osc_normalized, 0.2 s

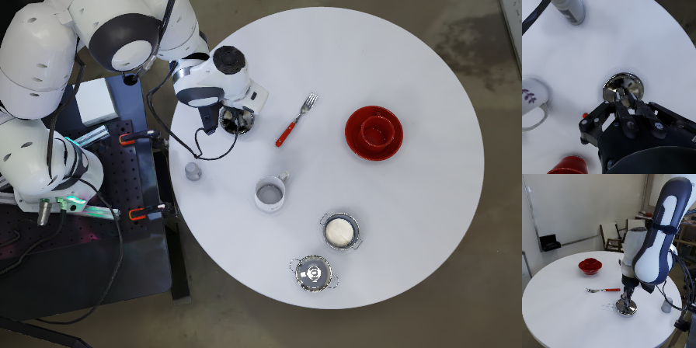R 432 132 51, 0 -1 -100, -15 99 -1, 24. Camera 399 -397 1415, 5 25 -97, 98 -19 0

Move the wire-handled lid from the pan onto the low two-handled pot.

[-0.002, -0.003, -0.003, 0.000, 0.000, 0.000, 0.44]
